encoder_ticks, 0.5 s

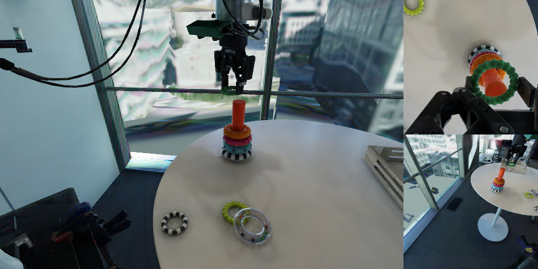R joints -1 16 1 -103 1 119 8, 639 0 244, 2 1 -100, 12 99 1, 62. Camera 204 -418 428, 53 70 -48, 78 -62 -3
2036,2226,2057,881,2055,3407,2142,62

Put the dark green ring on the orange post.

2045,2320,2056,993,2049,3372,2170,22
